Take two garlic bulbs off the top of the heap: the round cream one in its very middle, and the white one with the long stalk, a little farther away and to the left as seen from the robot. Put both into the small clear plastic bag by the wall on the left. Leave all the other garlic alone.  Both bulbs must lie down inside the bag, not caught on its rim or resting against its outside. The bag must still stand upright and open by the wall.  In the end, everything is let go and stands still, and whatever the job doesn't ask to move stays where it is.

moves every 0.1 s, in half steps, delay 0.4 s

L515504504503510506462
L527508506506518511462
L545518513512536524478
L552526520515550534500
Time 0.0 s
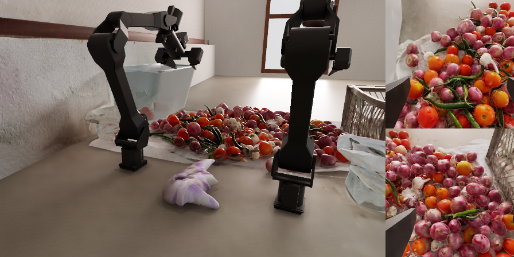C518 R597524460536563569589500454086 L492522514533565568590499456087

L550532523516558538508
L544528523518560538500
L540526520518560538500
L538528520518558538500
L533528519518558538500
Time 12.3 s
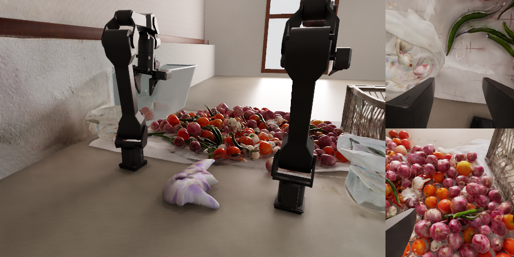C518 R597524460536563569589499454086 L461543489490599508595512471043

L639514523502506498500
L640516527502506498500
L636518529504506497500
L636520527504506499500
L630530526502504500500
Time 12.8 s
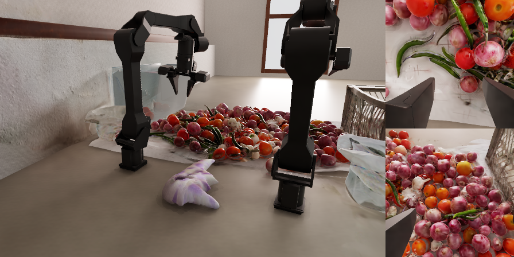C518 R597524460536563569589499454086 L496545492491599512593513465043

L623538525502504500500
L596544521
L575546515
L548536509
L531526505
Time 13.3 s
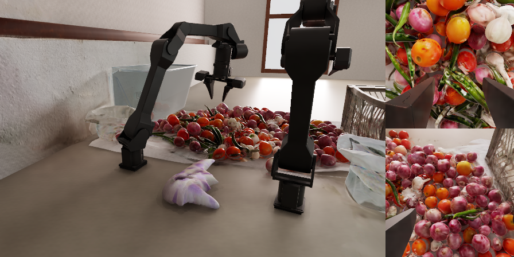C518 R597524460536563569589499454086 L529553499492599515591513462043

L514514502
L504506501
hold
hold
hold
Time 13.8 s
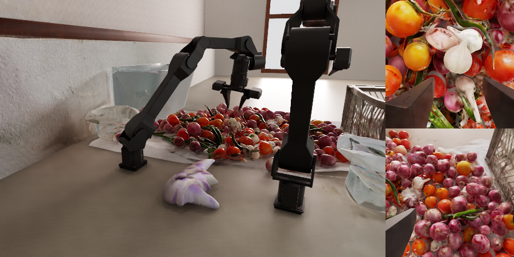C518 R597524460536563569589499454086 L541561500491598515591514461043

hold
L499514504500500500507
L499522506500500500507
L501540508
L500550512
L500548510
L499538508
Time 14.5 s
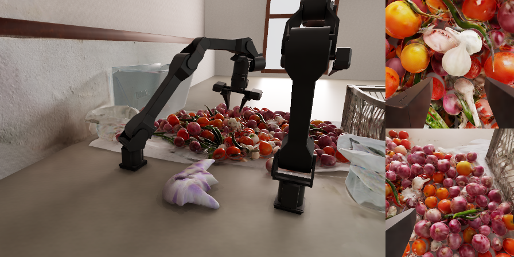C518 R597524460536563569589499454086 L541564501491598515591514462050

L499528504
L500520502
L502508500
hold
hold
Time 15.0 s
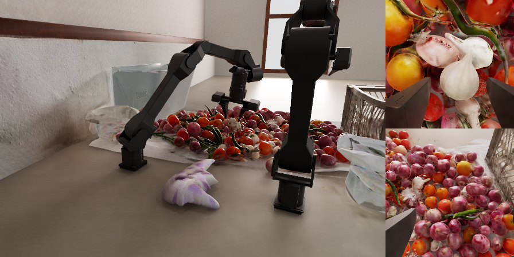C518 R597524460536563569589499454086 L540574503491598515591514462050

hold
hold
L500500500500502498474
L500500500500502500474
L500500500500500500488
L500498500500500500493
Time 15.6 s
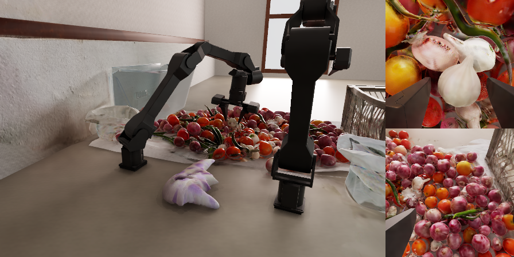C518 R597524460536563569589499454086 L540575504491598515591514462050

L500502500500500500493
L500502498500500500493
hold
hold
hold
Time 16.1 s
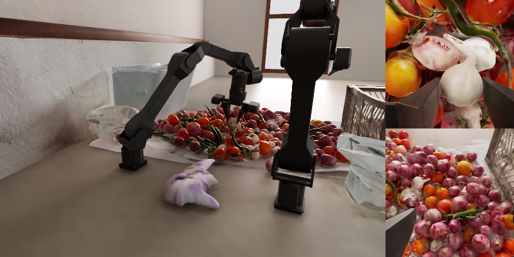C518 R597524460536563569589499454086 L540575504492598515591514461032

hold
L498484498
L497470496
L494438489
L489410483
L460396476
L431396472
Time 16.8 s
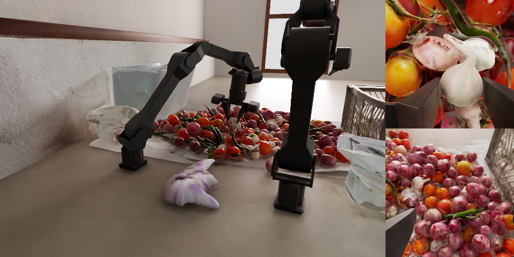C518 R597524460536563569589499454086 L540573503492598515591514461032

L399428473502498500490
L381456478
L369480478502498500490
L367486480
L367490480502498500490
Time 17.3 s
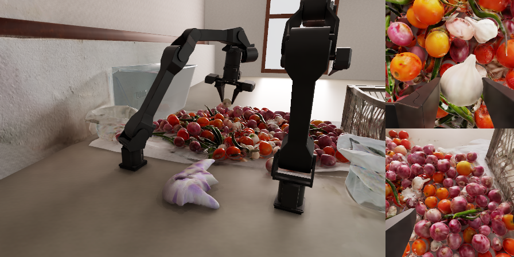C518 R597524460536563569589499454086 L528550498492598516591513462032

L368490482
L368494484502498500490
L367494488
L365498493502498500490
L366500497
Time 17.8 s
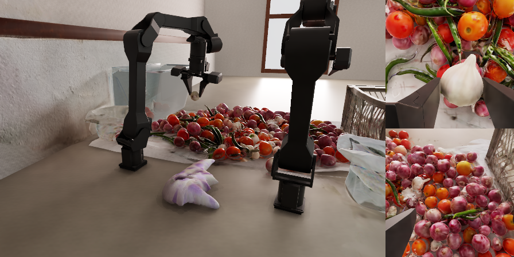C518 R597524460536563569589499454086 L494545493493598517592513464032

L366504501502498500490
L367506505502498500490
L372510508
L378512511502498500490
L401510511
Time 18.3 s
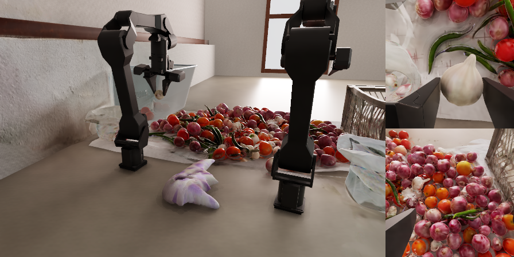C518 R597524460536563569589499454086 L460544491494598517593512466032

L419510511
L447506508
L464504506
L484500504
L494498501
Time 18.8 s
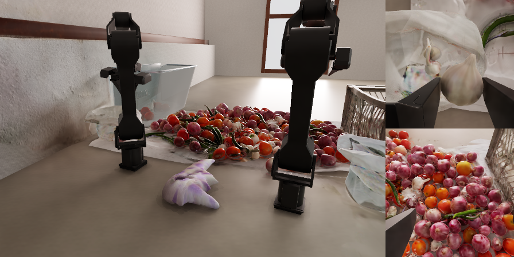C518 R597524460536563569589499454086 L433547493495598518594510468032

hold
hold
L499512504500500498490
L497524505496498499490
L497548505488496498490
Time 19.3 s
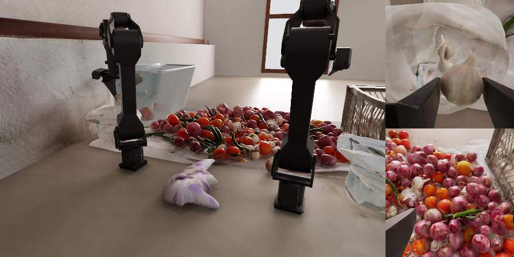C518 R597524460536563569589499454086 L428548494496598518594510467032

L495566505482494499490
L496574503484494500490
L498574502490496502490
L498572500
L498570502
L500554502
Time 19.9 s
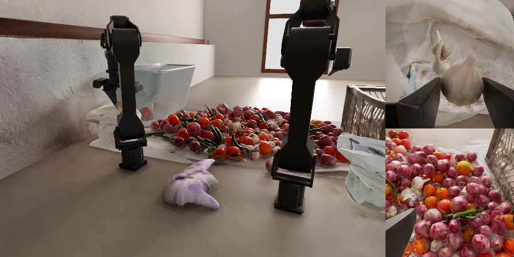C518 R597524460536563569589499454086 L428560495497600508595506469032

L500540502
L500526502
L500524500
L500512500
L500504500
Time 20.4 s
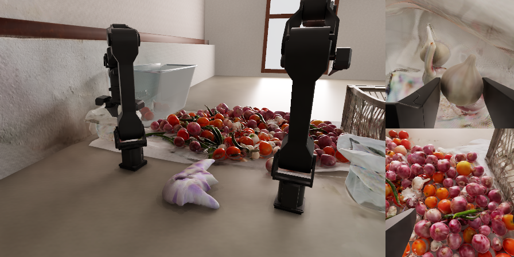C518 R597524460536563569589499454086 L428575495496600507595506470032

hold
hold
hold
hold
L500500500500500500514
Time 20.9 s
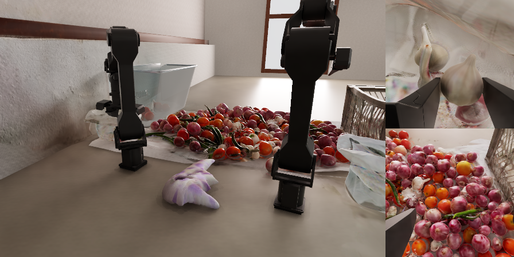C518 R597524460536563569589499454086 L428578495496600506595505470032

L500500500500500500513
L498500500500500500509
hold
hold
hold
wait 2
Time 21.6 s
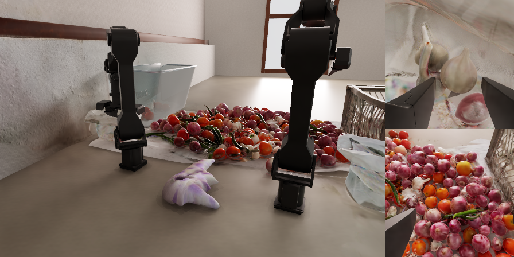C518 R597524460536563569589499454086 L428578495496600506595505470042

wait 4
L502486498
L500472498
L502440498
L501416496
L505396495508502501500
L507392493512504500500
L508404497516504500500
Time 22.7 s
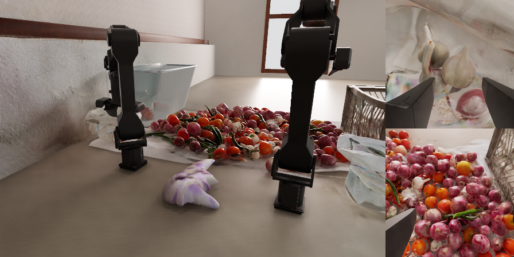C518 R597524460536563569589499454086 L428573495496600506595506470042

L510420496516504500500
L508448499510504500500
L504464499506502501500
L502484500
L502496500
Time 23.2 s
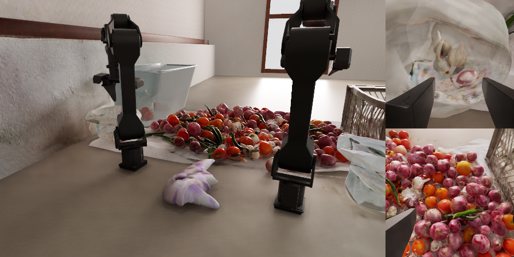C518 R597524460536563569589499454086 L429549494496599516595509469042

hold
hold
hold
hold
hold
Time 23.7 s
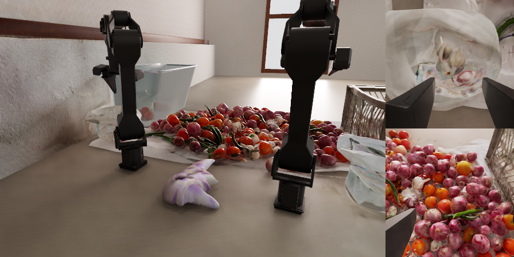C518 R597524460536563569589499454086 L429544494496598519594510468042

hold
hold
hold
hold
hold
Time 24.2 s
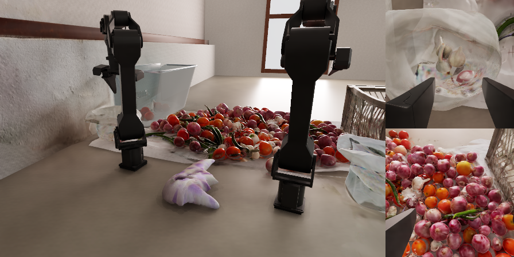C518 R597524460536563569589499454086 L430544494496598519594510468042

hold
hold
hold
hold
hold
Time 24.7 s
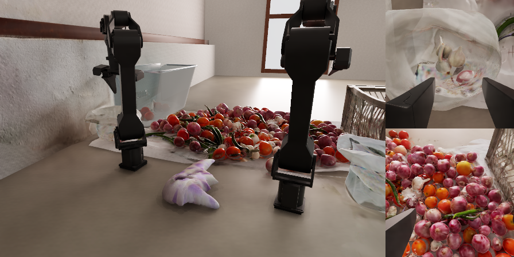C518 R597524460536563569589499454086 L430544494496598519594510468042

done
